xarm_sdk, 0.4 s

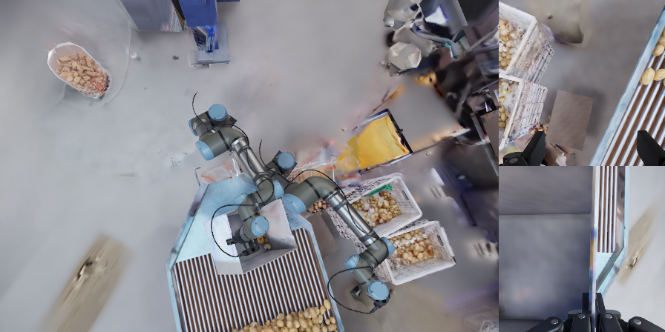R 566 287 457, 55 -15 -82, 67 -51 54, 7. L 346 958 383, 7 27 -96, 98 -20 1, 88. Camera 363 248 1761, -13 -9 -99, -59 81 0
right.set_servo_cartesian([566.0, 287.3, 457.1, 146.8, -10.6, 59.4])
right.set_gripper_position(64)
left.set_servo_cartesian([346.3, 957.9, 383.1, 179.2, -16.0, 78.6])
left.set_gripper_position(850)

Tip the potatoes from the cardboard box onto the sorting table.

right.set_servo_cartesian([566.1, 287.3, 454.1, 146.8, -10.8, 59.4])
right.set_gripper_position(0)
left.set_servo_cartesian([346.3, 958.0, 383.0, 179.1, -16.0, 78.6])
